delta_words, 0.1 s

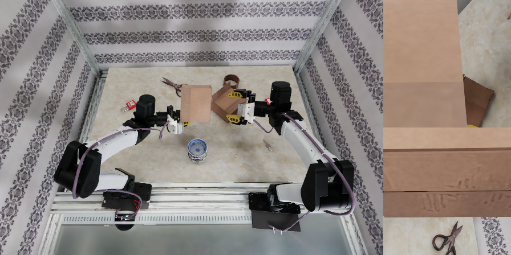R 129 661 477, -93 21 29, 4 -75 66, 71. L -25 719 461, 96 23 19, -6 76 -65, 2. Camera 925, -2 87 50, 100 2 0

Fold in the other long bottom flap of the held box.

R right 1 down 2 away 2 tipaway 0 close 1 L down 1 tipaway 0 close 2
